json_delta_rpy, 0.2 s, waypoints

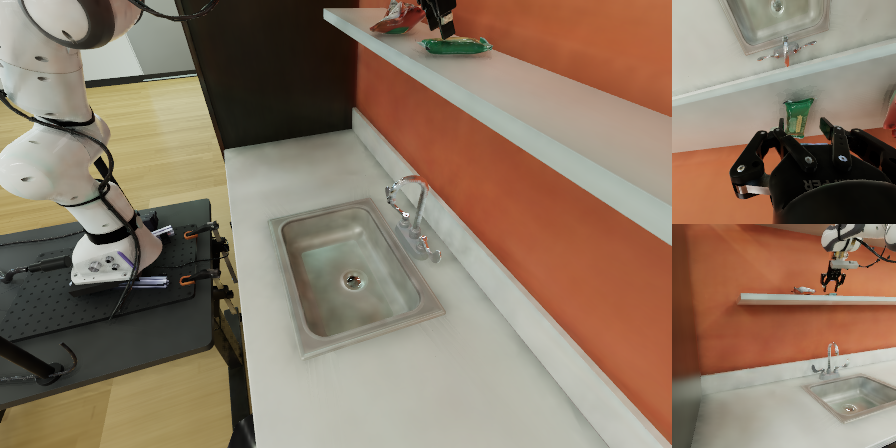R 755 -171 658, 45 -11 -89, 23 97 0, 66. Camera 383 -715 778, 21 69 -69, 95 -31 -1

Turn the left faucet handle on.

{"arm": {"position": {"x": -59.5, "y": 12.5, "z": 25.2}, "rotation": {"roll": 0.2, "pitch": 0.0, "yaw": 0.2}, "grip": 0.76}}
